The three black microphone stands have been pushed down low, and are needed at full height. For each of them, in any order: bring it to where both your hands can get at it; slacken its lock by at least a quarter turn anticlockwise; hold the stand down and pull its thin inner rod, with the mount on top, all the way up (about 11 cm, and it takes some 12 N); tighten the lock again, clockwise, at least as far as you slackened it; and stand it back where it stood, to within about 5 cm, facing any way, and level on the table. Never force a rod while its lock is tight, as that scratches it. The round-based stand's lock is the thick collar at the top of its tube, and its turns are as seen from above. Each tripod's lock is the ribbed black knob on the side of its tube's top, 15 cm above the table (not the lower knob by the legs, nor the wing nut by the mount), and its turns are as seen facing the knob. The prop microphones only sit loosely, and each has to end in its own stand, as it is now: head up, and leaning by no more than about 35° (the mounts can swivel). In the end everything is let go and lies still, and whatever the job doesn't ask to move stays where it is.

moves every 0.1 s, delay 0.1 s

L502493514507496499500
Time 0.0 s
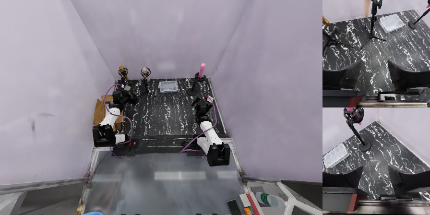C561 R585706373541535584584521450087 L438703391547541578588484456087

L503487528513492499500
L513484545522489498493
L521481556528487496493
L527488561533486496485
L528490563537485496490
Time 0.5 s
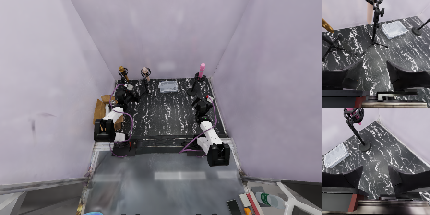C561 R585706373541535584584521450087 L443706401541532586591489461079

L523498556536486497486
L518501549534487497493
L511501539528490498492
L508501534523492498500
L508492530518495499500
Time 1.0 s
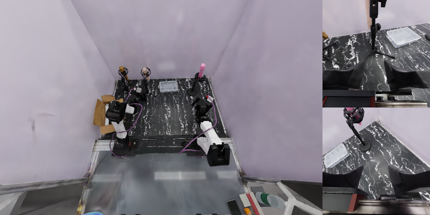C561 R585706373541535584584521450087 L453724417531515594595497469062

L509484530515498499500
L508476522513499499500
L506474515511500499500
L504478509509500499500
L504481507508500500500
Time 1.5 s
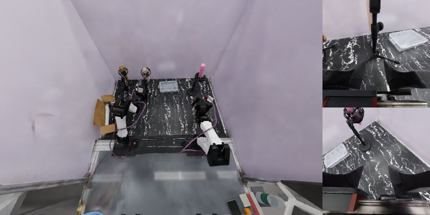C561 R585706373541535584584521450087 L455727423528508596596498472061

L504481507508500500500
L504481507508500500500
L504483507507500500500
L502489505505500500500
L500496502
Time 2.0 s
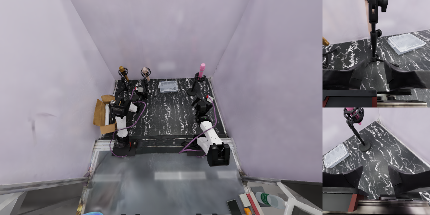C561 R585706373541535584584521450087 L456723424528503596596500472061

hold
L500503499
L500503499
L500502499
L500502499
L500502499
L500502499
L500502499
L500502499
L500502499
L500502499
L500502499
L500502499
L500502499
L500502499
L500502499
L501508507498500500494
L503513514498501500494
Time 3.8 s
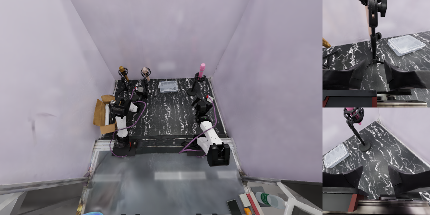C561 R585706373541535584584521450087 L456722425528501596596501472061

L505515523498500500488
L506513528498500500492
L506506529499500500488
L506501528500500500493
L506499526501500499490
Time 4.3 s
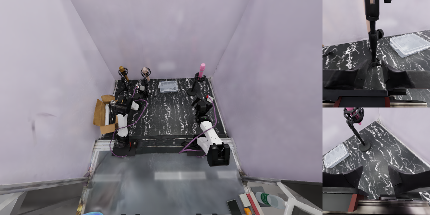C561 R585706373541535584584521450087 L458726433528503596596501472045

L505499523501500499494
L503500516
L501500510
L500499505
L500499504
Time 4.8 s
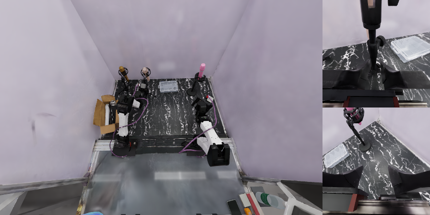C561 R585706373541535584584521450087 L459727439528502596596501472037

L500498504
L500498504
L500498504
L499499503
hold
hold
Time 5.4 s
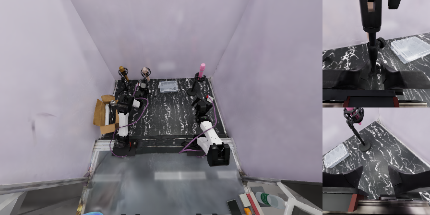C561 R585706373541535584584521450087 L460726440528502596596501472037

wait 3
L501500500500500500492
L501500500500500500492
L501500500500500500466
L500500500500500500471
L500500500500500500482
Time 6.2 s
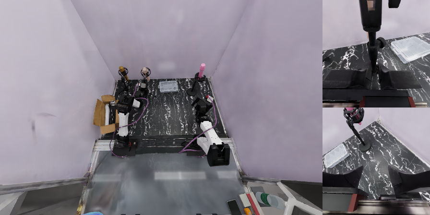C561 R585706373541535584584521450087 L460726440528502596596501472016

L500500500500500500489
L500500500500500500489
L500500500500500500489
L500492500
L500484500
L500463500502500499490
L500444501505500499490
L500445500505500498490
L500448501508500498490
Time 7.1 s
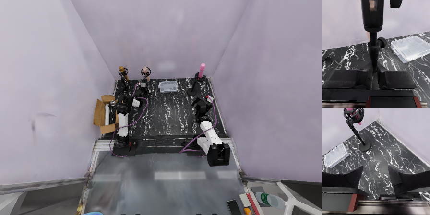C561 R585706373541535584584521450087 L459725439528506596596501472013

L501451503511500497490
L501451504512500497490
L501451504512500497490
L501451504512500497490
L501452504512500497490
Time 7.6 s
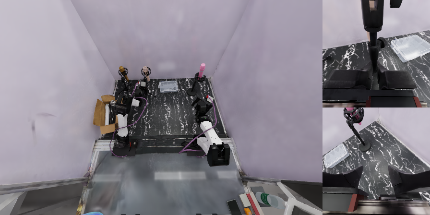C561 R585706373541535584584521450087 L459724439528509596596501472013

L501455504512500497490
L501464504511500497490
L500477503508500498490
L500490502505500499490
hold
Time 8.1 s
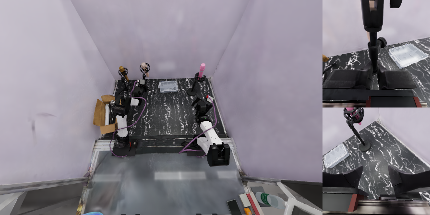C561 R585706373541535584584521450087 L460712440528499596596501472013

L501503500
L500504500
L500505500
L500506500
L500506500
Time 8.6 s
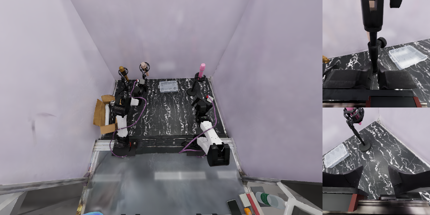C561 R585706373541535584584521450087 L460711440528497596596501472013

L500506500
L500506500
L500506500
L500506500
L500506500
L501506500
L500506500
L500505500
L506506489495506501490
L513507478492513502490
L519504458493521502490
L521498440495527502490
R492498500500495495500 L521491428498531501490
R485497501500491489500 L522485426500533499490
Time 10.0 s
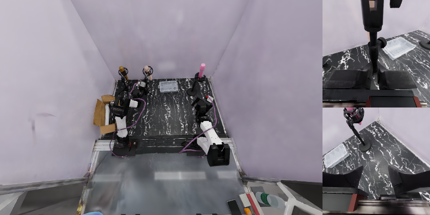C561 R585706373541535584584521450087 L465716429545504589589500455013

R466495501501482481494 L524486429501535499490
R451491501503475475494 L527491431501536498490
R436486501507467466489 L531495438500537498490
R429482501511464461493 L532500441499536499490
R423480500515461453487 L532502447498536499490
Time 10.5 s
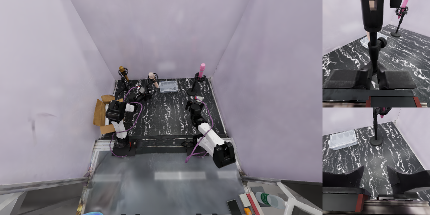C561 R566708372518530594598499481077 L474713408576504564564498424013

R421477499520460448491 L531504449497536499490
R420473497527460445484 L529507452496537499490
R420470495533460444489 L529510456495537500490
R421469495537462450484 L530513462494537500490
R419469495540463456491 L530515464493536500490
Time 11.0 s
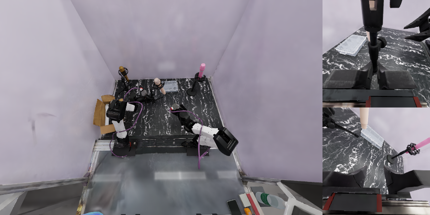C561 R533709369474516595573439531056 L484713394596502529529499404013

R426474498537467467488 L526519469492532501490
R431477499534470475494 L522522474492527501490
R442476504529476485493 L514527482492518502490
R446474508525481492500 L509530488493510502490
R457475513518488499500 L504533490493505502490
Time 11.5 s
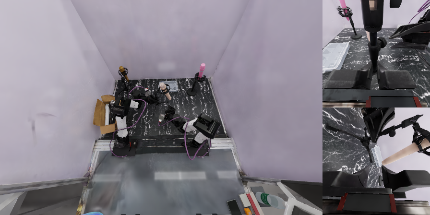C561 R510714369444512582524408530042 L493716388600500496496500400013

R467479515511493503500 L502534492493502502490
R479479511508497505500 L502533492492502503490
R487479508506498505500 L501533492491501503490
R491480504506498505500 L501529491489501503490
R492481504505498505500 L501526490489501504490
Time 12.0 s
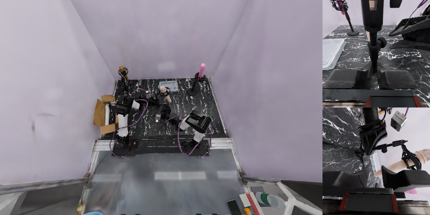C561 R502714372438508578519405524041 L494724388600500494494499400013

R492481503505498505500 L500523489488501504490
R492482503505499505500 L500524488486501504490
R493483503504499505500 L500529487484501505490
R496488502503500503500 L499534486483501505490
R498495501 L499533485482501506490
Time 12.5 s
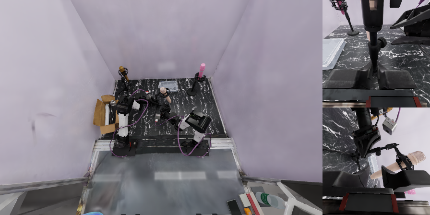C561 R500710373437503578522405521041 L494726388600500494494501400013

L499533486482501506490
L499532486482500506490
L499533485482501506490
L499533486482501506490
L499532486482501506490
L499532486482500506490
L498531486482500506490
L498531486482500506490
L498531486482500506490
L498531486482500506490
L498531486482500506490
L498531486482500506490
L498531486482500506490
L498531486482500506490
R494503502494495504500 L498531486482500506490
R488506504489491509500 L498531486482500506490
R484504509485488513500 L498531486482500506490
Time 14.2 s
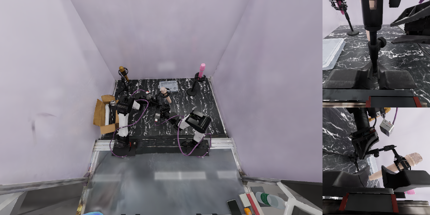C561 R499709374436502577523405522041 L494726388600500494494501400013

R485502514483488515500 L498531486482500506490
R490501515486491512500 L498531486482500506490
R493501513489494509500 L498531486482500506490
R496505506492496505500 L498531486482500506490
R497507502494497503500 L498531486482500506490
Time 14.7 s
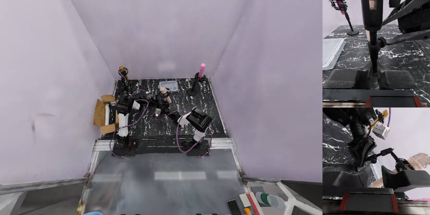C561 R495706380430500571535413534041 L494726388600500494494501400013

R499507499496498501500 L498531486482500506490
R500507500496499501500 L498531486482500506490
R497506504497499501500 L498531486482500506490
R494506507497499500500 L498531486482500506490
R491505510 L498531486482500506490
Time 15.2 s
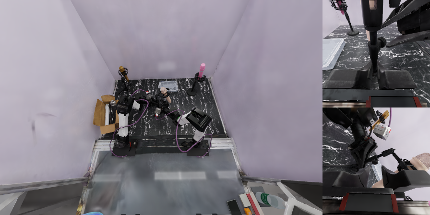C561 R494708380429501570536414538041 L494726388600500494494501400013

R490502511 L498531486482500506490
R494501508 L498531486482500506490
R497503505 L498531486482500506490
R500504502 L498531486482500506490
R501504501 L498531486482500506490
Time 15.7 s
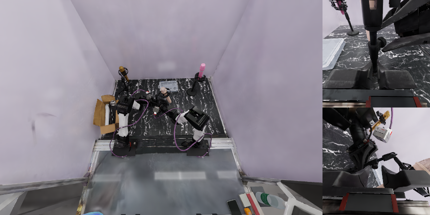C561 R491707383428501570535414538041 L494726388600500494494501400013

R501503501 L498531486482500506490
R501502501 L498531486482500506490
R501502501 L498531486482500506490
L498531486482500506490
L498531486482500506490
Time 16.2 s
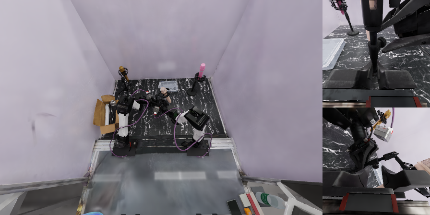C561 R491708383428502570535415539041 L494726388600500494494501400013

L498531486482500506490
L498531486482500506490
L498531486482500506490
R500500500500500501460 L498531486482500506490
R500500500500500501460 L498531486482500506490
R500499500500500501473 L498531486482500506490
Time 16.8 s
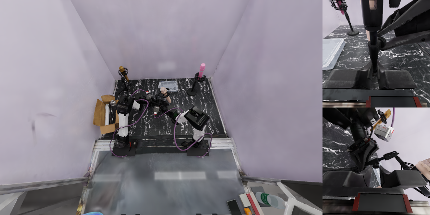C561 R491708383428503570535415539024 L494726388600500494494501400013

R500500500500500500479 L498531486482500506490
R500500500500500500479 L498531486482500506490
R500500500500500500479 L498531486482500506490
R500497500509500493490 L498531485482500506490
R501494501519500485490 L498531486482500506490
R501493501530501475490 L498531486482500506490
R501492500538501468490 L498531485482501506490
R500492498541501465490 L499531484482502506490
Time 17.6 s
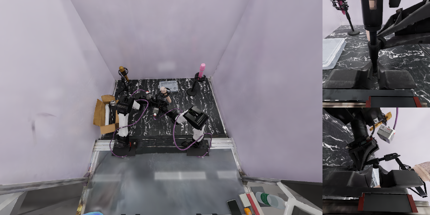C561 R491709384428502569524407528022 L494726389600500495495501400013

R500493496542501464490 L499531482482502506490
R500494495541501464490 L499531481482503505490
R501496495540501464490 L500531480482503505490
R502499495532501471490 L500531480482504505490
R503502495523501477490 L500531480482504506490
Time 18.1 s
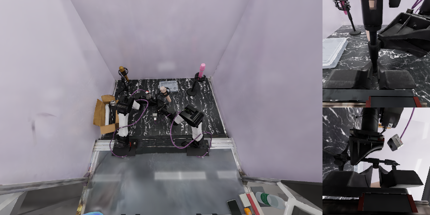C561 R490709384428501569487402487022 L493726389600500497497501400013

R502502495515500485490 L500532480482504506490
R502502495509500490490 L500532480482504506490
R502501495506500493525 L500532480482504506490
R502501495505500494525 L500532480482504506490
R502501495504500495523 L500532480482504506490
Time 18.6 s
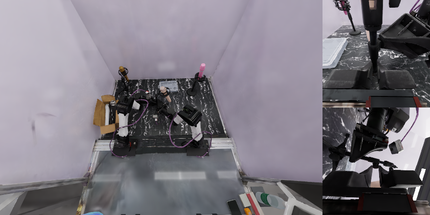C561 R490709384428501569474407474033 L493726389600500497497501400013

R502502495503500496500 L500531480482503506490
R502502495 L500531480482503506490
R502502496 L500531480482503506490
R501500497 L500531480482504506490
R501502499488501511500 L500531480482503506490
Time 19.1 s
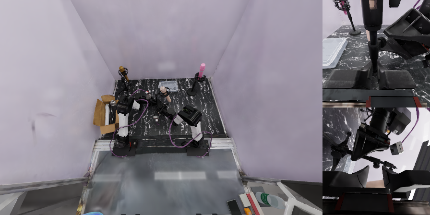C561 R491710384428502569470409472045 L494726389600500497497501400013

R501505501476501521500 L500531480482503506490
R501505501461501534500 L500531480482504506490
R500504500452502543500 L500531480482503506490
R499497499449502547500 L500531480482503506490
R498496499450502547500 L500531480482503506490
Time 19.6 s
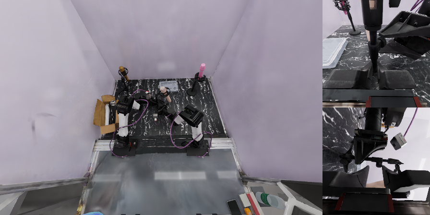C561 R492712384428503569496400501045 L494726389600500497497501400013

R498494500461501537495 L500531480482503506490
R499490502472501528495 L500531480482503506490
R498491503483500518500 L500531480482503506490
R498491504490500511500 L500531480482503506490
R498491505494501507500 L500531480482503506490
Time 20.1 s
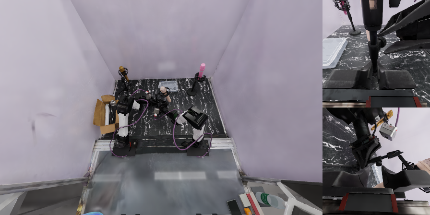C561 R492711382428503569531412536041 L494726389600500497497501400013

R498491505497501505500 L500531480482503506490
R498489505498501504500 L500531480482503506490
R498488505499500504500 L500531480482503506490
R498488505500500504500 L500531480482503506490
R499488505501500503500 L500531480482503506490
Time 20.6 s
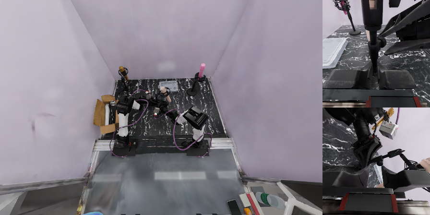C561 R492712383428505569533415540041 L494726389600500497497501400013

R498489504501500503500 L500531480482503506490
R498489504 L500531480482504506490
R498489504503500502500 L500531480482504506490
R498489504503500502500 L500531480482504506490
R498489504503500502500 L500531480482504506490
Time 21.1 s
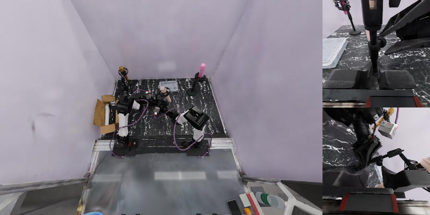C561 R492711383428506569534416542041 L494726389600500497497501400013

R504489502503500502500 L500531480482504506490
R510488500503500502500 L500531480482504506490
R510488499503500502500 L500531480482504506490
R507494497 L500531480482504506490
R503504495 L500531480482504506490
R502509494 L500531480482504506490
R499511498 L500531480482504506490
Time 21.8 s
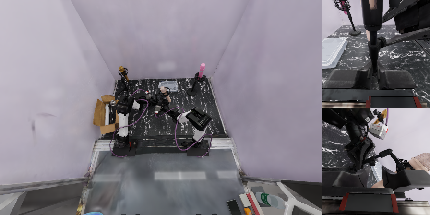C561 R494706384429501570537416539041 L494726389600500497497501400013

R496511501 L500531480482504506490
R493510504 L500531480482504506490
R490509507 L500531480482504506490
R490508507 L500531480482504506490
R493507504 L500531480482504506490
R496508502 L500531480482504506490
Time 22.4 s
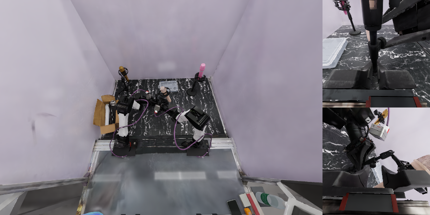C561 R492706385428501570537416539041 L494726389600500497497501400013

R496508501 L500531480482504506490
R496508501 L500531480482504506490
R496508501 L500531480482504506490
R497507501 L500531480482504506490
R498504500 L500531480482504506490
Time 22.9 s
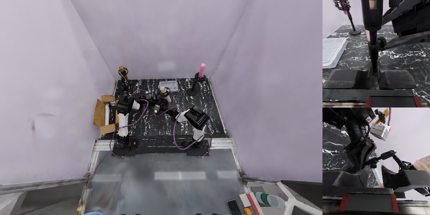C561 R491708386428502570536416540041 L494726389600500497497501400013

R498501499 L500531480482504506490
R498499499 L500531480482504506490
L500531480482504506490
R499499498501500499491 L500531480482504506490
R498499496501501499491 L500531480482504506490
R498499496501501500461 L500531480482504506490
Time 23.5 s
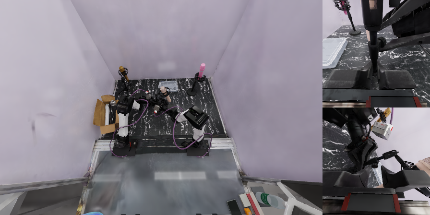C561 R491709386428503570536416540036 L494726389600500497497501400013

R498499496501500500467 L500531480482504506490
R500500498500501500479 L500531480482504506490
R501499499500501500479 L500531480482504506490
R501499499501501500479 L500531480482503506490
R500496499510500493490 L500531480482503506490
R500493499519499486490 L500531480482503506490
R500493498530498476490 L500531480482504506490
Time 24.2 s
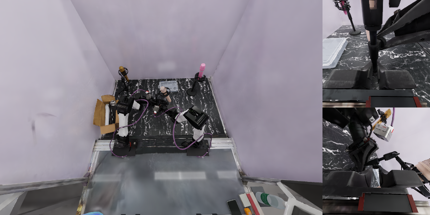C561 R490709385428503569533414538022 L494726389600500497497501400013

R500492498537498470490 L500531479482504506490
R501492497541498467490 L500531478482504506490
R501493496542499465490 L500531478482505506490
R501494495542499465490 L500531477482505506490
R501496495540499466490 L500531476482505506490
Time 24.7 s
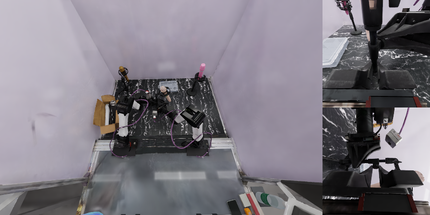C561 R490709386428502569500400503022 L493726390600500499499501400013

R501499496531499473490 L500531477482505506490
R502502496522498479490 L500531477482505506490
R501502496514498487490 L500531476482505506490
R501502496508498491490 L500531476482505506490
R500501495505497494525 L500531477482505506490
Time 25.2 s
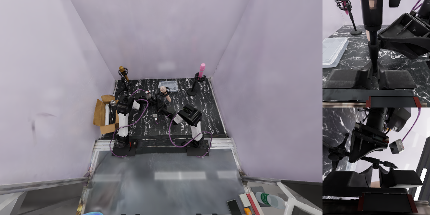C561 R490709386428501569475406475022 L493726390600500499499501400013

R500501495503497496525 L500531477482505506490
R500501495502497497523 L500531477482505506490
R501502495 L500531477482505506490
R502502497 L500531477482505506490
R503503497 L500531477482505506490
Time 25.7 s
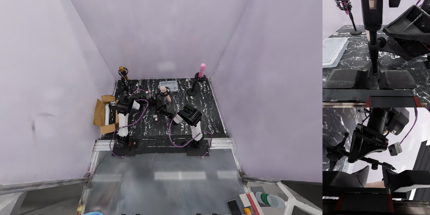C561 R489709385426501567472409470046 L493726390600500499499501400013

R503502499 L500531477482505506490
R512503497492503507500 L500531477482505506490
R520503496484506514500 L500531477482505506490
R523502495471513528500 L500531477482505506490
R521496496462520539500 L500531477482505506490
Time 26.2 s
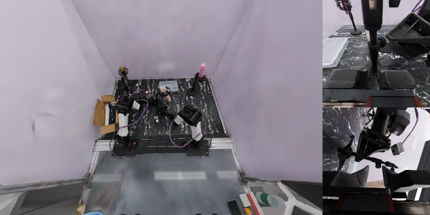C561 R492713383426504567475406479046 L493726390600500499499501400013

R515491498458524548495 L500531477482505506490
R510495496456524552495 L500531477482505506490
R508500499457525554494 L500531477482505506490
R507500503458526556500 L500531477482505506490
R503494506463528559500 L500531477482505506490
